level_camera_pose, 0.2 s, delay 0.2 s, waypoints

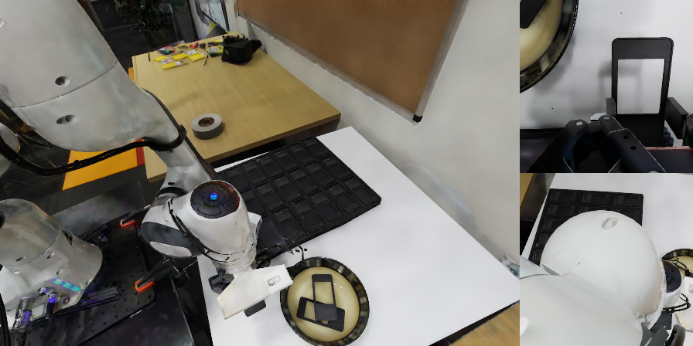R -97 626 232, 0 100 0, -90 0 -43, 51. Camera 696, -7 71 70, 100 10 0
R476656308500600500410500457051

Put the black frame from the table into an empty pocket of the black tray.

R484657328500600500410500457036
